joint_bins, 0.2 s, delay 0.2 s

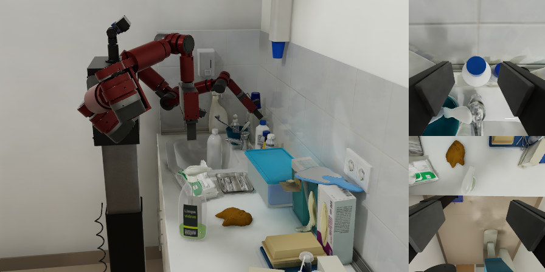R joints 43 30 158 107 113 -99 -137, 262 -505 413, 3 -1 -100, 2 -100 1, 78. L joints -139 -108 114 -59 13 73 -31, 698 273 213, 67 0 -75, 0 -100 0, 52. Camera 138 -1767 859, 13 93 -34, 99 -13 0

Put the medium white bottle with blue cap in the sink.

128 128 128 128 128 128 128 254 120 128 129 154 126 109 123 167
